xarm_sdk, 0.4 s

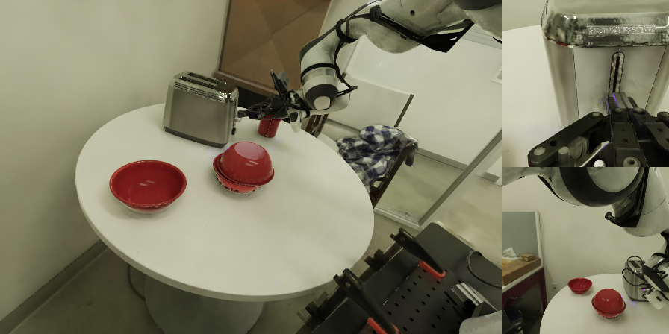R 785 -105 118, 67 58 -46, 65 -76 -2, 0. Camera 174 413 455, 57 -60 -56, -59 -78 23
arm.set_servo_cartesian([784.6, -105.1, 117.7, -177.8, -62.5, 38.6])
arm.set_gripper_position(0)

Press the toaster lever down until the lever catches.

arm.set_servo_cartesian([780.2, -104.8, 81.6, -179.6, -62.2, 41.7])
arm.set_gripper_position(6)
